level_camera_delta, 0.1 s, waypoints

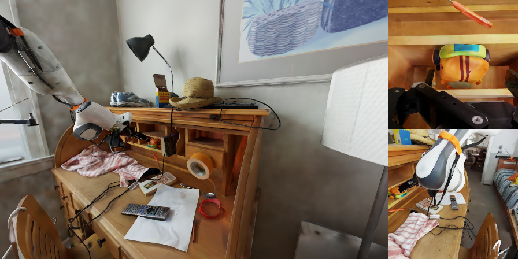R -303 212 747, 47 60 65, -81 0 59, 88. Camera 435, 0 19 98, 100 -1 0

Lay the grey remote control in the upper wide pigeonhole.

R488503458491513504500
